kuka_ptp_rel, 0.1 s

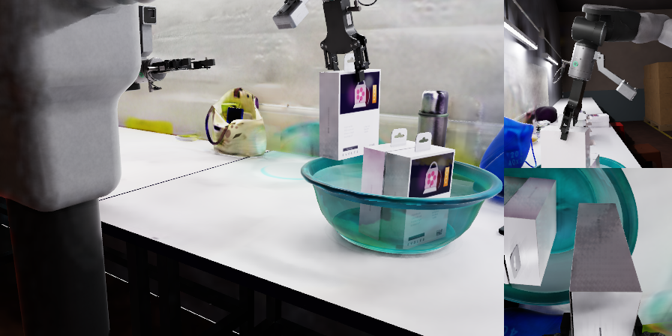R joints 139 45 -136 -99 6 -32 69, 458 -252 289, 27 -10 -96, 27 96 -2, 50. L joints -67 61 90 -84 -88 -24 -70, 414 95 305, -3 -99 12, -100 2 0, 69. Camera -368 -654 333, 77 59 -25, 61 -80 0

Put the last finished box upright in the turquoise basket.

R: PTP_REL {A1 -0.23, A2 -0.25, A3 -0.14, A4 0.55, A5 0.32, A6 -0.29, A7 0.25}
R: GRIP(8.6)
L: GRIP(69.7)
